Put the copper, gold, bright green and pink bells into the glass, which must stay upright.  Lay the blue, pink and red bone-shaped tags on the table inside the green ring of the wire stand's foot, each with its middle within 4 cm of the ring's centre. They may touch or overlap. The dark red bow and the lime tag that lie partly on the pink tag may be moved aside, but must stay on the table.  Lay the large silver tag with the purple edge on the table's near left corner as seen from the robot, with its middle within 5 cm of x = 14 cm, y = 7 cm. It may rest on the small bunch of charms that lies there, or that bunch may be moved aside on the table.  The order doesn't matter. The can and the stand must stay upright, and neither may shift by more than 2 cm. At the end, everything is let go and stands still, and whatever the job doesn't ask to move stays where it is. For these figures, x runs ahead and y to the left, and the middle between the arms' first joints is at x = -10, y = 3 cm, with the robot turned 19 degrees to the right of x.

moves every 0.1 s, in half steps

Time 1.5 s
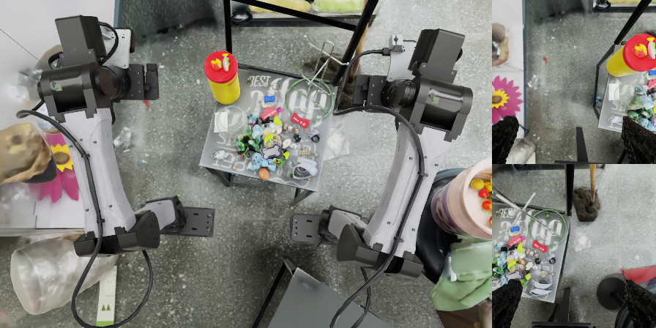C578 R564670323501589545600501495094 L436669330501588547600500498094

R484520506508490498460
R468540513514482497460
R459558509517478496460
R452550512521474497468
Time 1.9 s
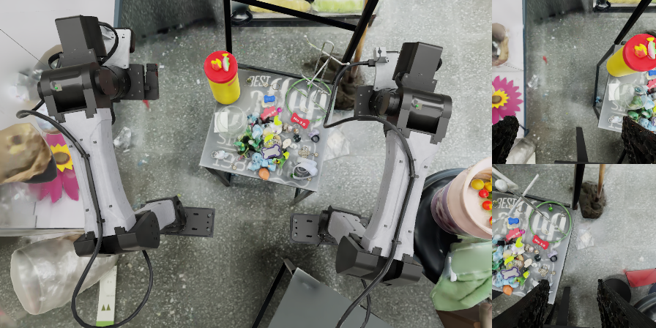C578 R560681322498590544600501501037 L436669330501588547600500498094

R455546514523476498478
R454548516520476499494
R453550515519476500500
R451552513516476501500
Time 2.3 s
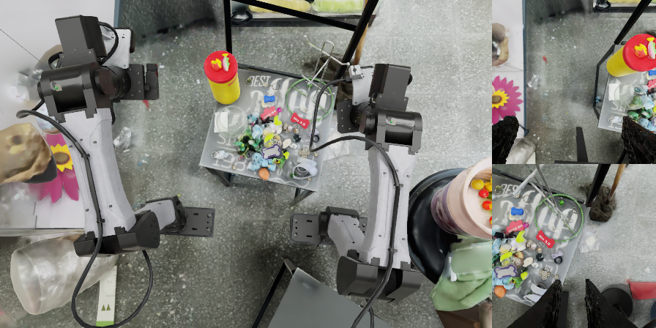C578 R553693321494589546599500512024 L436669330501588547600500498094

R464528515516482501500
R464528515516482501500
R460536514516482501500
R452554507513478501500
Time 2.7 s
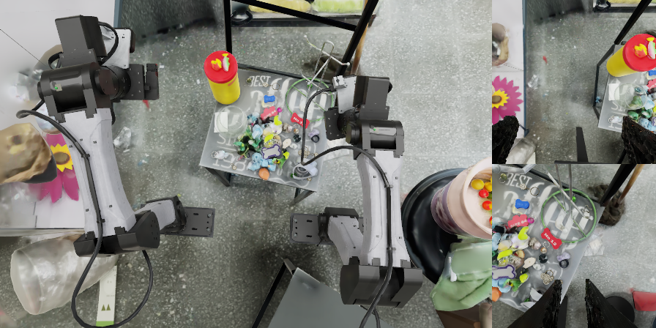C578 R548703321491588546598499521024 L436669330501588547600500498094

R454560508511480502500
R458558513511482502500
R458558518511482502500
R466540519511486502500
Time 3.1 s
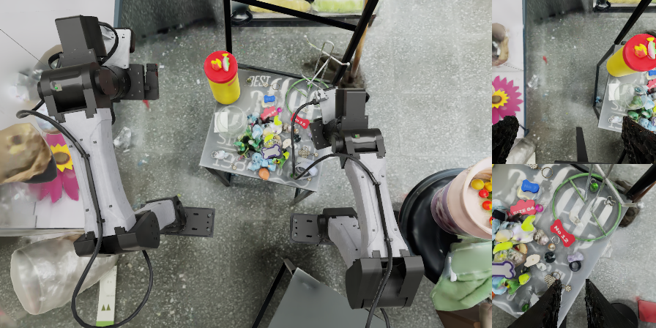C578 R542716320487589544595500530024 L436669330501588547600500498094

R463542521511486502500
R459552523511484502500
R455562518508484503500
R465544518508488503500
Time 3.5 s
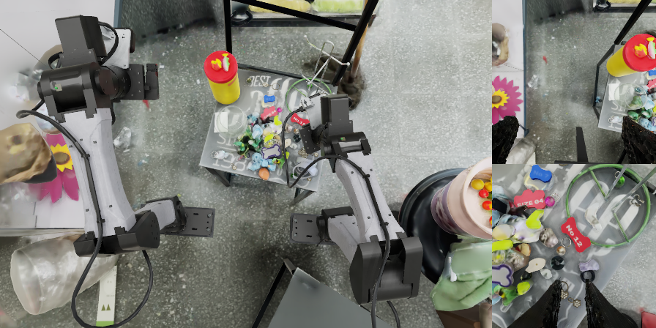C578 R536726320483589542593499538024 L436669330501588547600500498094

R474532521509494501500
R479526522508496503500
R482532517
R485532512
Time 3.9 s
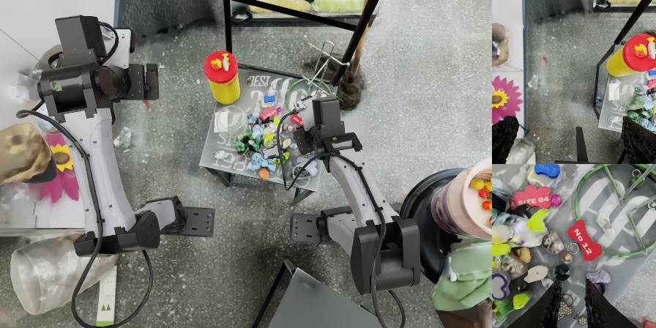C578 R533732322482589542591499541024 L436669330501588547600500498094

R488524511503500502500
R488518511
R491514511
R490516508502502501500
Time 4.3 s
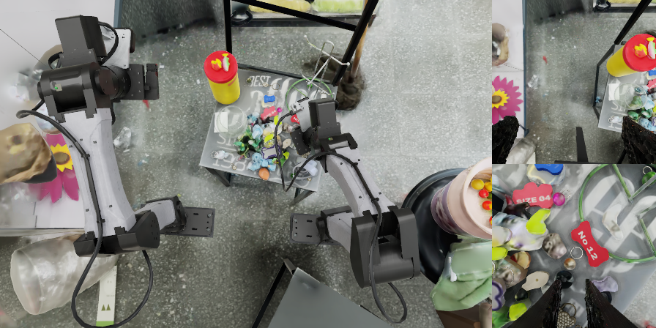C578 R532735322481588543591499542024 L436669330501588547600500498094

R492514505
R494514501499502502500
R497512498497500501500
R497508498
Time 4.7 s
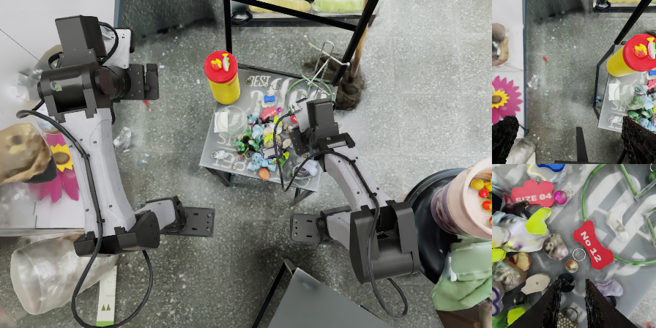C578 R531737322481589542591500542024 L436669330501588547600500498094

R497506498
hold
hold
hold
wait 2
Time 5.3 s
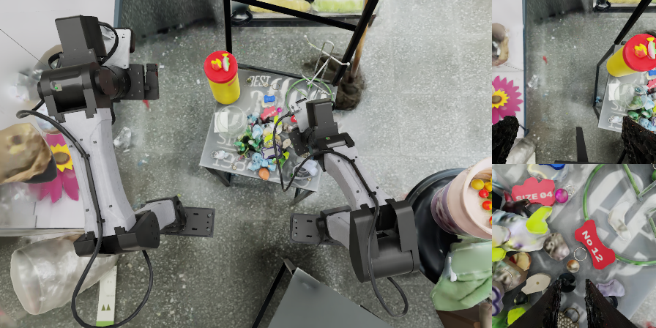C578 R531737322481589541590500543024 L436669330501588547600500498094

hold
hold
hold
R498506503501496503500
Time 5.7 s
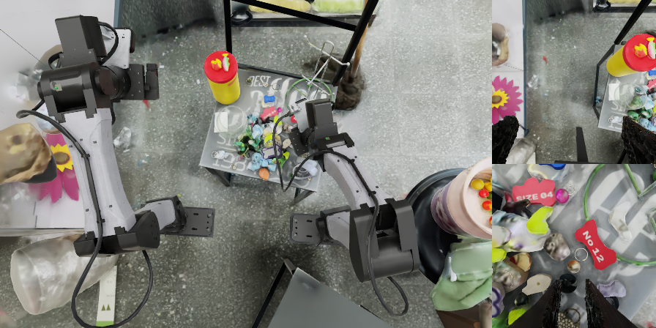C578 R531737322481589541591500543024 L436669330501588547600500498094

R496510507501490503500
R495512508502484504500
R492508509501482506500
R489508510504484505500
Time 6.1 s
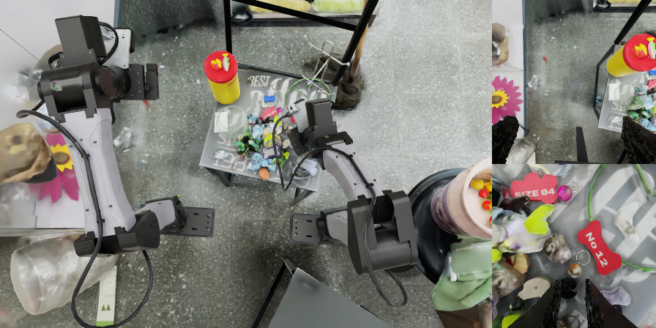C578 R531740323479589540589501546024 L436669330501588547600500498094

R489508510504486505500
R486508510504488505500
R486510510502488504500
R487508509502490504500
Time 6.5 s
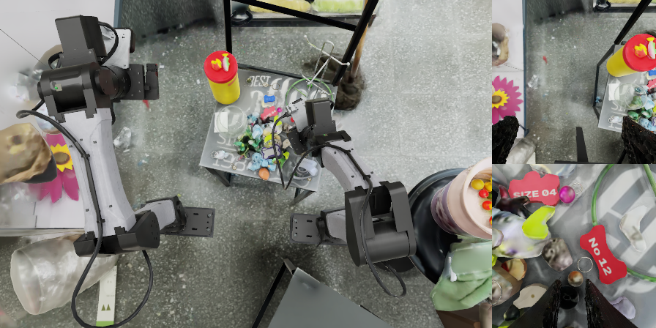C578 R530742324477589539588501548024 L436669330501588547600500498094

R491508506502492504500
R492508505504492505500
R493510503502492504500
R492510502502492504500
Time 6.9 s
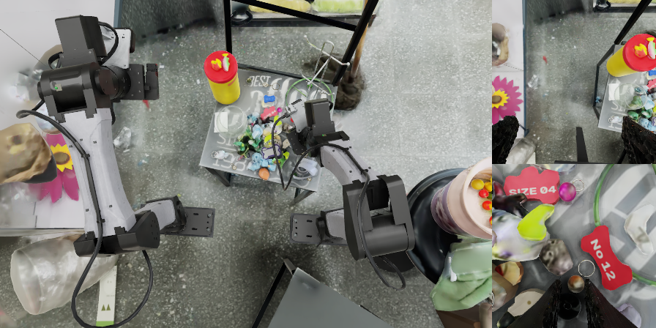C578 R529744324477589539587501549024 L436669330501588547600500498094

R493506503503492502500
R493504503503494502500
R494506501501494503500
R500500500500500500500
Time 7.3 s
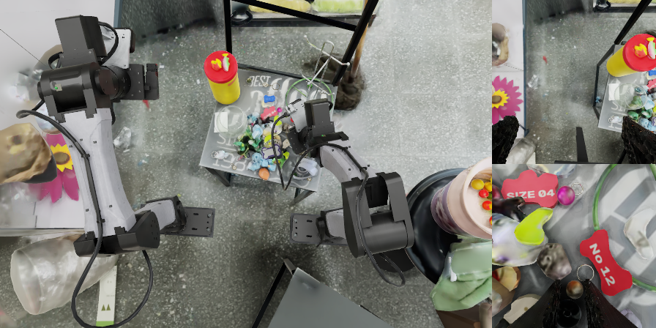C578 R529745326476588541587501549024 L436669330501588547600500498094

R500500500
hold
hold
R501500498500500500495
R501500498500500500495
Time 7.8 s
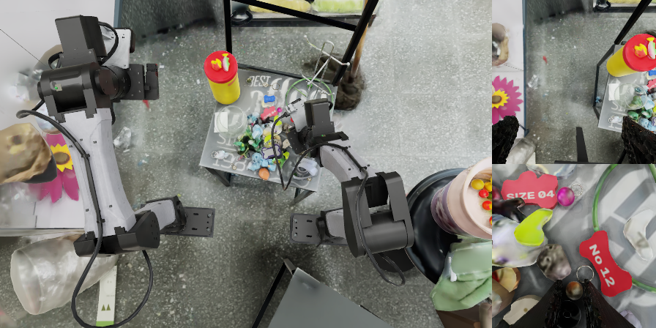C578 R529745326476588541587501549021 L436669330501588547600500498094

R501500498500500500495
R501500498500500500495
R501500498500500500495
R501500498500500500495
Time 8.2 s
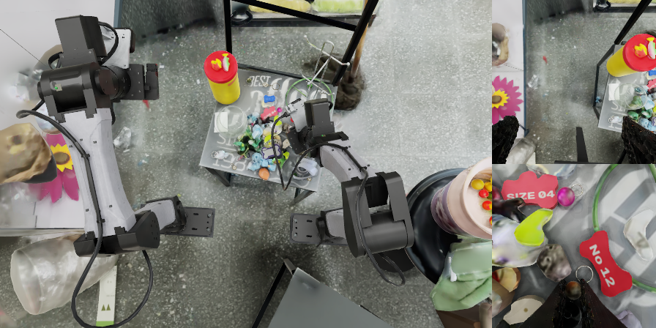C578 R529745326476588541587501549015 L436669330501588547600500498094

R501500498500500500495
R501500498500500500495
R501500498500500500495
R501500498500500500495
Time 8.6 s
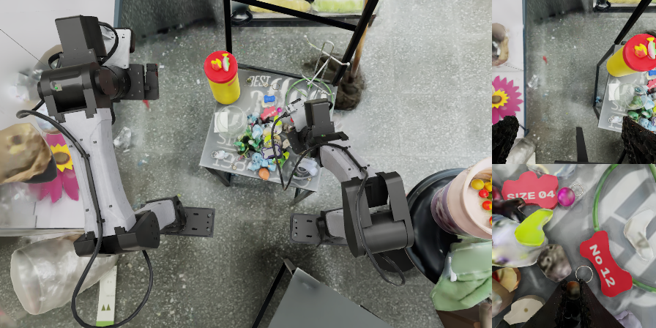C578 R529745326476588541587501549013 L436669330501588547600500498094

R501500498500500500508
hold
hold
hold
R494456501504494500506
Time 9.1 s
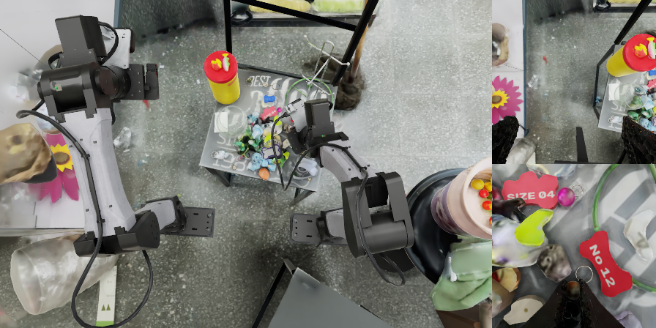C578 R529745325476588541587501549013 L436669330501588547600500498094

R490412505510488499500
R477402499507478497500
R465410499503470495500
R454448482488462485500
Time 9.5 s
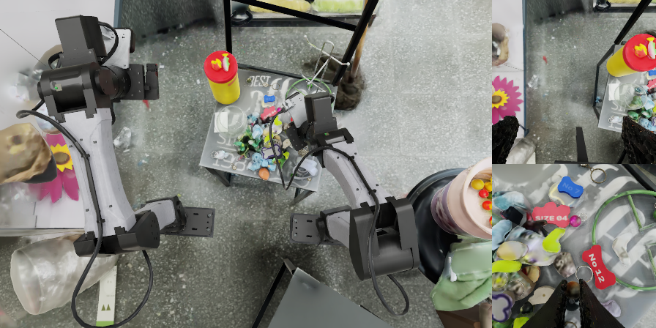C578 R526733326474587543583498556013 L436669330501588547600500498094

R451474469478458479500
R444472480477456476500
R442468491477456476500
R440462501479456474500
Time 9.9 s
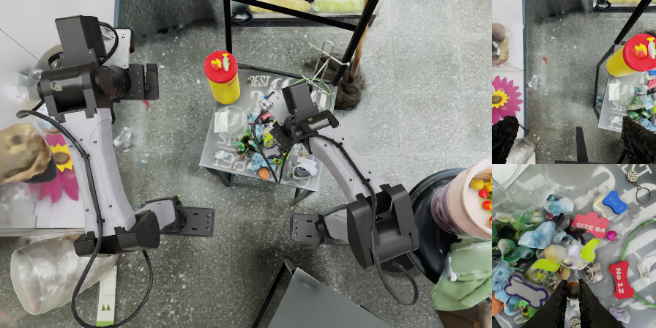C578 R515728324473592528568498573013 L436669330501588547600500498094

R439458506481454474500
R439458506482454472500
R441460503483454470500
R444462502483454468500
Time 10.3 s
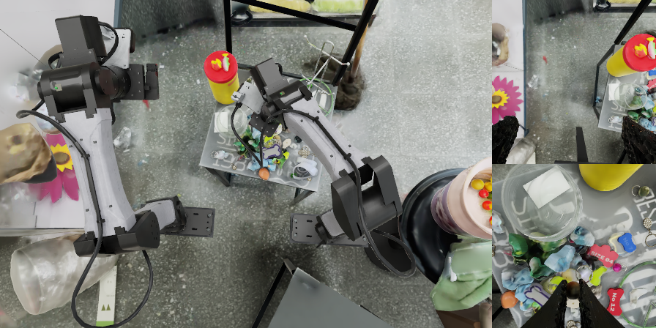C578 R502721327477596516549497587013 L436669330501588547600500498094

R445464500483452468500
R446470503484452466500
R448474500487452465500
R474486493488466471500
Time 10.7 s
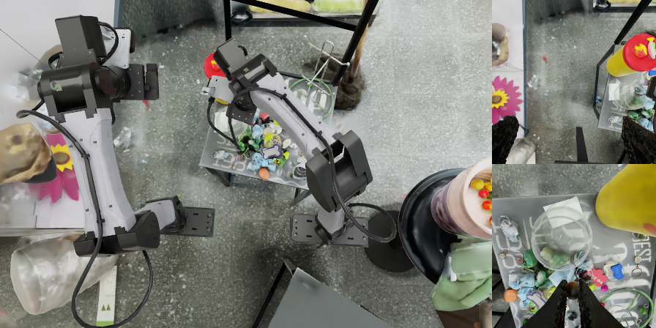C578 R489715331485598509528495596013 L436669330501588547600500498094

R480492494490470475500
R483494496492474476500
R477494506494476480500
R479508499494480484500
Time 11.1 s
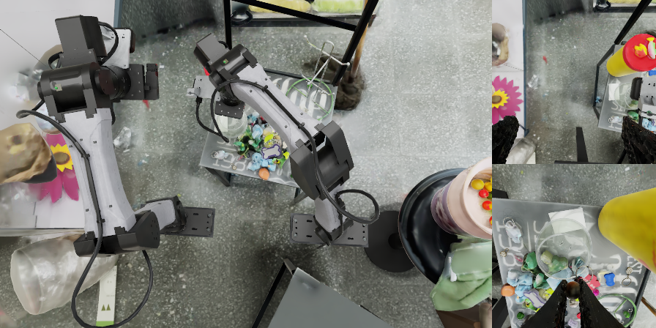C578 R484714332491599507517495598013 L436669330501588547600500498094

R491520492493486486500
R497524493493490486500
R495522497494490487500
R492518497495490490500
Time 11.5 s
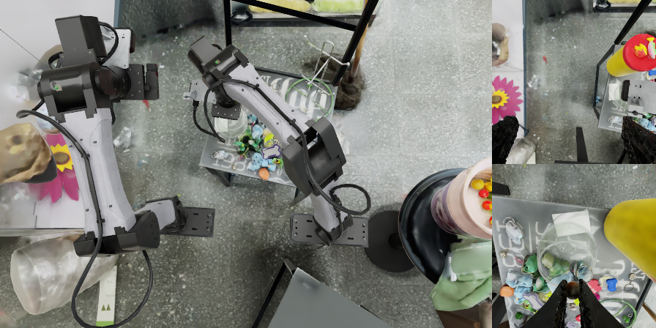C578 R482717331494600504513497599013 L436669330501588547600500498094

R499514494494492491500
R504512491492496490500
R508514488490496489500
R509514487490498489500
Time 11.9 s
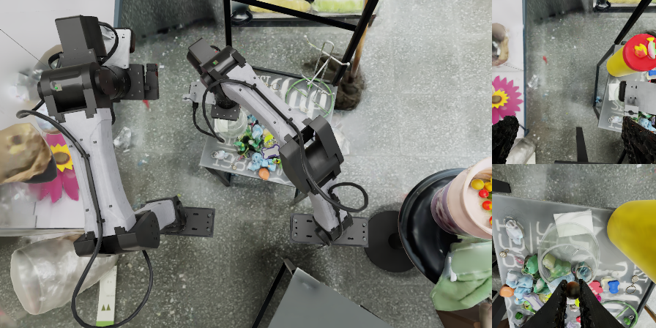C578 R482719331496600502513498599013 L436669330501588547600500498094

R507512490492498490500
R505508492494498491500
R504508491494496491500
R504508491494496491500
R504508491494496491500
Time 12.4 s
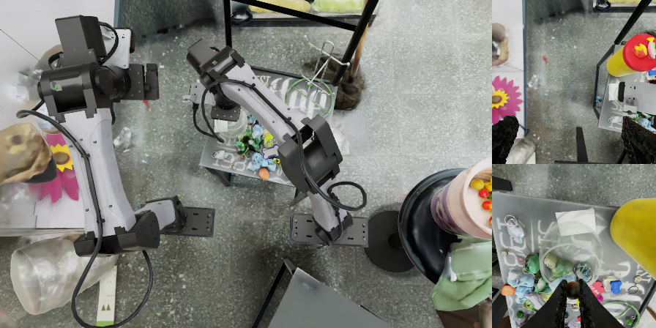C578 R482720330497600501512500599013 L436669330501588547600500498094

R504506493494498494500
R504500498
R503496499
hold
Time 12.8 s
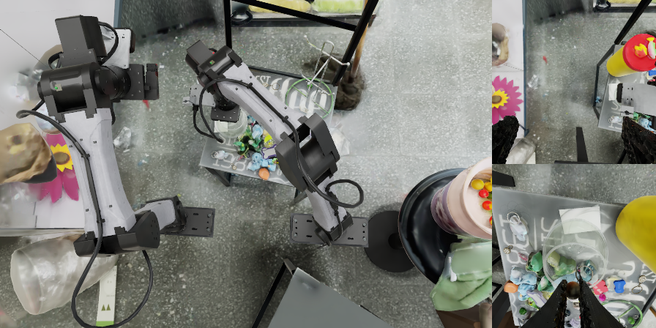C578 R483720329499600499512501599013 L436669330501588547600500498094

hold
hold
hold
R514526500498500499500
R529550495498502496500
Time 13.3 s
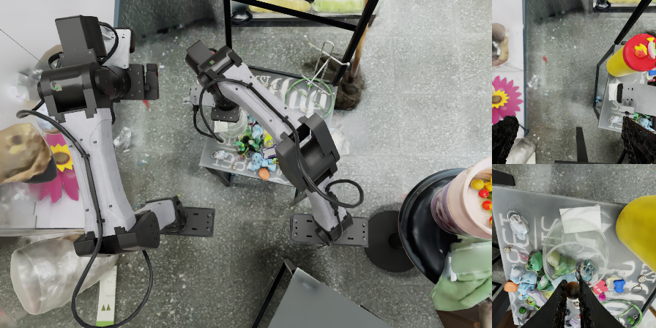C578 R483721328500600498511502599013 L436669330501588547600500498094

R529574495
R519574500498502499500
R503544514506502506500
R498542518506502506500
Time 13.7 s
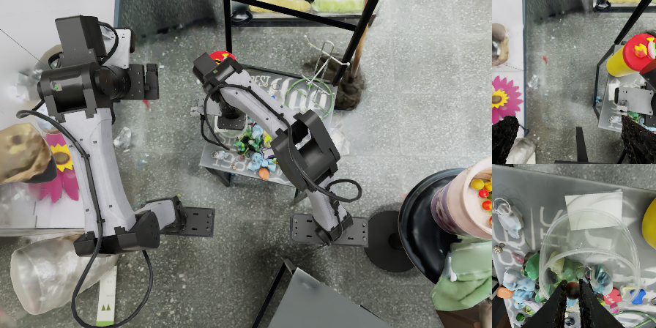C578 R486730326503600495511505599013 L436669330501588547600500498094

R500548512
R503550507
R504548505
R493522510504502505500
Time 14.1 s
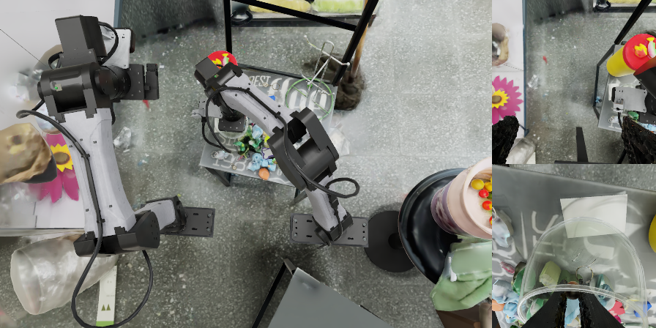C578 R486735327503600496511504599013 L436669330501588547600500498094

R484498514507500507500
R485494512507500507500
R488494511507500507500
R491494513507502507500
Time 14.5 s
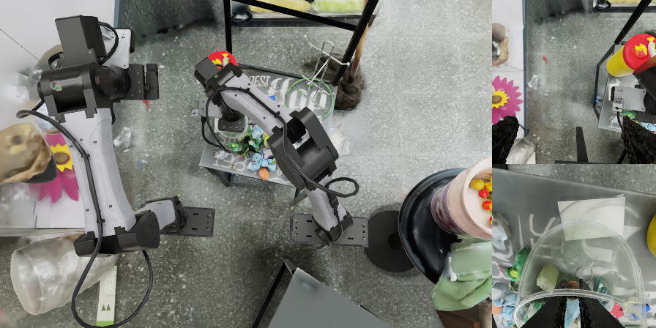C578 R486736327502600496511504599013 L436669330501588547600500498094

R491494513506502506500
R492494512506502506500
R492494512506502506500
R493494510506502506500
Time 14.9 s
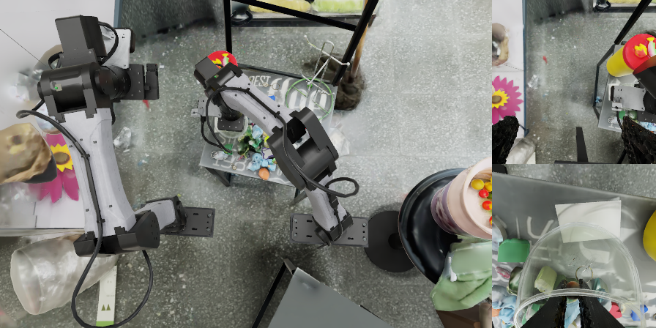C578 R485736328501600497511502599013 L436669330501588547600500498094

R494494506
R496494502
R498494499
R501494498
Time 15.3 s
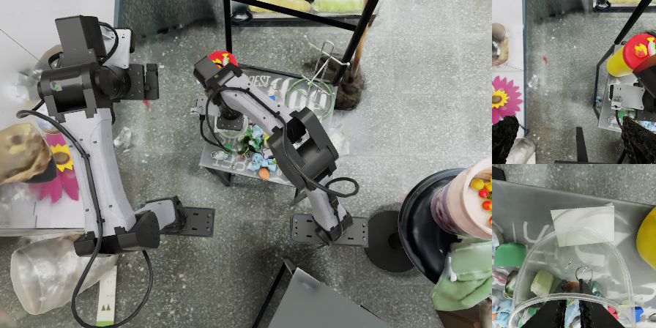C578 R484736329500600499511501599013 L436669330501588547600500498094

R502494497
R502494497
R502494497
R502494497
R502498497
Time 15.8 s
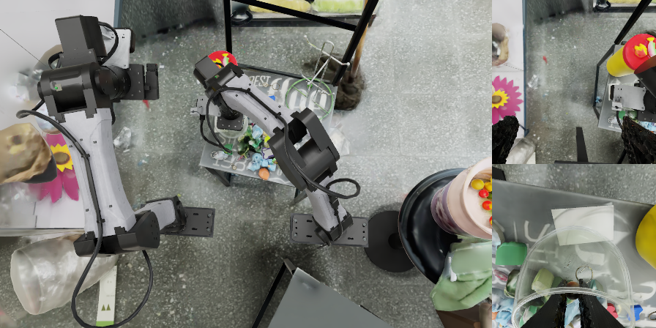C578 R485735329500600499511501599013 L436669330501588547600500498094

R501500498
hold
hold
hold
R500502500498500499514
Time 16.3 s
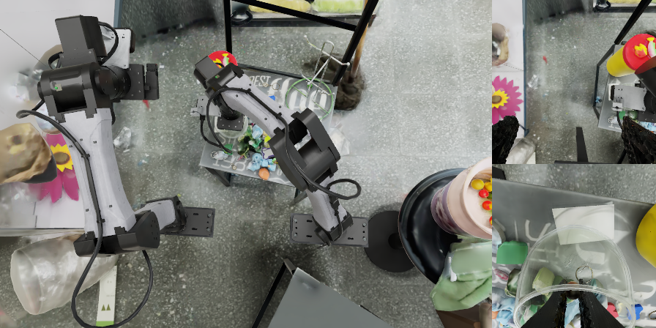C578 R485735329500600499511501599015 L436669330501588547600500498094

R500500500498500499510
R500500500498500499505
hold
hold
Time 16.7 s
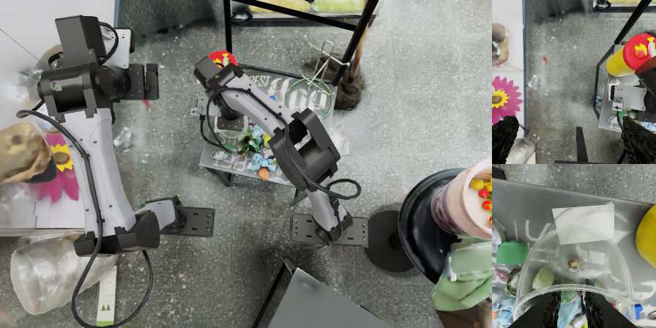C578 R485735329500600499511501599024 L436669330501588547600500498094

hold
R502462497
R504424493500500500500
R505404492502506501500
R511396486499510502500
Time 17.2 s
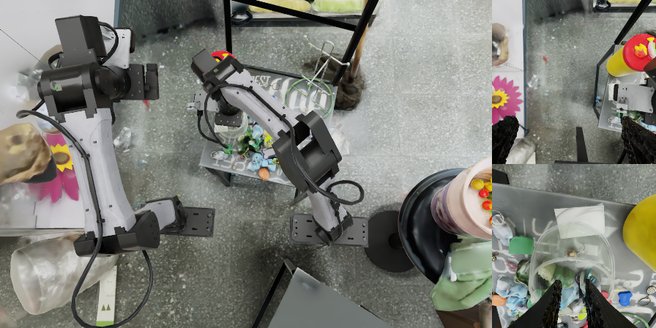C578 R484726329499600500512500599024 L436669330501588547600500498094

R515416481500520507500
R515438476500526512500
R523464475500536514500
R530482476498544518500
